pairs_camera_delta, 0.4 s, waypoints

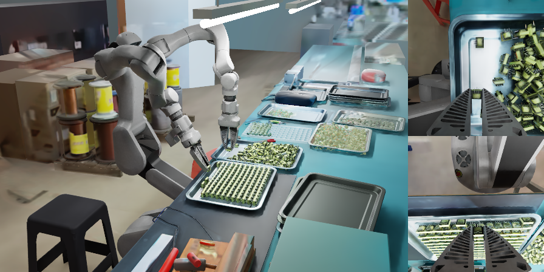R 10 131 1799, 51 85 12, 33 -32 89, 23. L 123 55 2061, 1 94 34, 94 11 -33, 22. Camera 800, 0 -94 -34

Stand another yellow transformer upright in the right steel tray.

R: position x=+0 y=+0 z=+0 grip=-11 | L: position x=-1 y=+0 z=+0 rotation rx=+0.2 ry=-0.3 rz=+0.1 grip=-5
